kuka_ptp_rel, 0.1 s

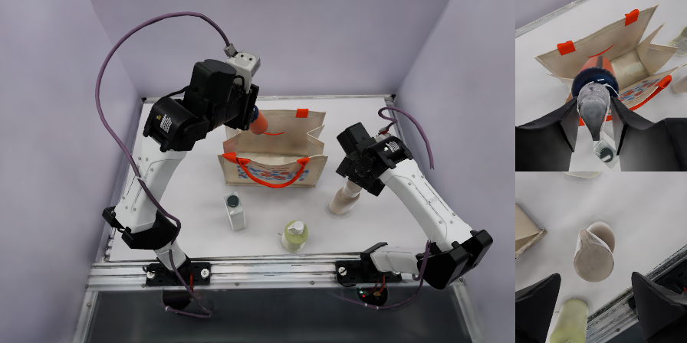R joints 26 72 78 -81 29 62, 223 -254 222, 40 -34 -85, -62 -78 2, 78. L joints -43 96 139 -74 -13 -7, 302 78 446, 77 -41 -49, -48 -88 -1, 33. Camera -167 50 963, 50 0 -87, -1 -100 0

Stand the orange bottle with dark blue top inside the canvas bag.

R: PTP_REL {A1 -0.33, A2 -0.21, A3 -1.95, A4 1.81, A5 -0.09, A6 -0.21}
R: GRIP(76.3)
L: PTP_REL {A1 0.05, A2 0.64, A3 -1.68, A4 0.37, A5 -0.37, A6 -0.76}
L: GRIP(0.0)
